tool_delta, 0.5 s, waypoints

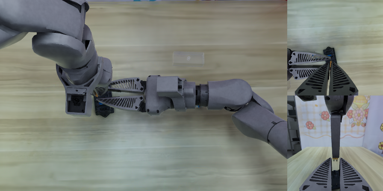R -93 710 196, -99 14 4, 4 0 100, 24. L -107 686 197, 0 100 2, -100 0 5, 4. Base. Camera 786, 2 96 26, 100 -2 0

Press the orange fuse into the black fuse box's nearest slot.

R485504501502494499499 L500502497500500500498 B500500500
